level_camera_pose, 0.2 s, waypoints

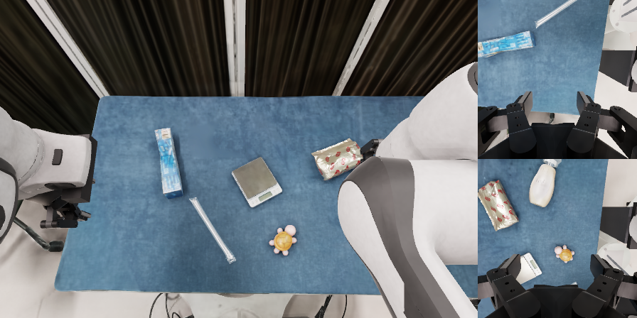R 220 540 160, -1 100 1, 0 1 -100, 85. L -286 528 156, 0 100 4, 5 4 -100, 56. Camera 851, -1 92 40, 100 2 0
R555635290499600501500501400085 L429632289500600504505504400056

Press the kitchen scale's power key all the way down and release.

R564645292499600500492500400085 L441641292500600503512503401014
